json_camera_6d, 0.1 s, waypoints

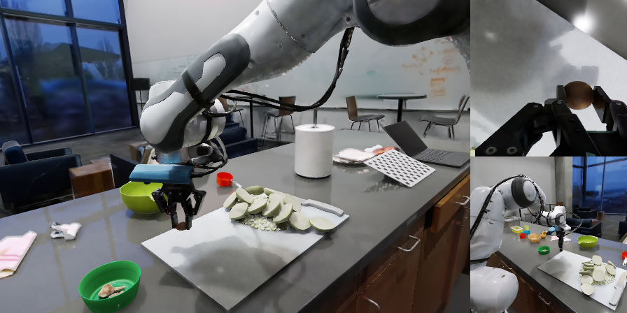R -134 170 707, 5 96 26, -97 -2 26, 35. Camera 429, -4 -97 -26
{"arm": {"position": [-0.134, 0.170, 0.707], "rotation": [-0.252, 0.263, -0.931, -0.966, -0.021, 0.256], "gripper": 0.035}}

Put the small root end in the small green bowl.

{"arm": {"position": [-0.164, 0.178, 0.685], "rotation": [-0.246, 0.258, -0.934, -0.968, -0.024, 0.249], "gripper": 0.000}}
